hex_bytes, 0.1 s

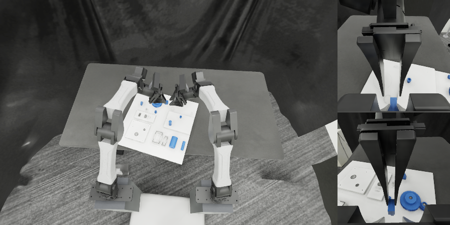R 24 860 546, -92 39 2, 3 2 100, 30. L -17 849 545, 89 46 -4, -4 -1 -100, 9. Camera 961, 1 87 49, 100 -1 0

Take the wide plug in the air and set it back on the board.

80E7FF8197FA7FB80B983800800800800800800FFF
